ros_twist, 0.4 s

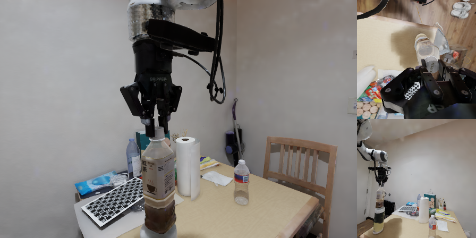R 479 293 445, 1 0 -100, -18 98 0, 31. Camera 173 463 515, 80 -59 -14, -60 -80 -4

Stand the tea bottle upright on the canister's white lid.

twist: {linear: {x: 0.000, y: -0.003, z: -0.007}, angular: {x: -0.01, y: 0.00, z: 0.00}}
gripper: {position: 0.000}
